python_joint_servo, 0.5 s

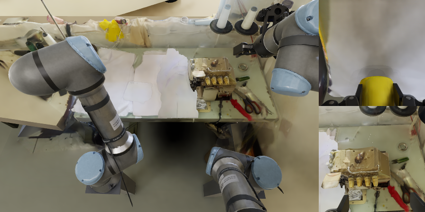R joints 76 -127 111 -104 -83 -13, 375 -257 433, 51 0 -86, 0 -100 0, 88. L joints -60 -115 -102 -84 103 25, 423 494 45, -54 -5 -84, 3 -100 4, 46. Camera -123 50 939, 48 3 -88, 3 -100 -2
right.servo_j([1.318, -2.210, 1.946, -1.821, -1.444, -0.222])
right.gripper.move(0.088)
left.servo_j([-1.040, -2.008, -1.776, -1.462, 1.805, 0.441])
left.gripper.move(0.046)

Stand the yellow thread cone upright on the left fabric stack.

left.servo_j([-1.098, -2.188, -1.607, -1.738, 1.904, 0.341])
left.gripper.move(0.006)
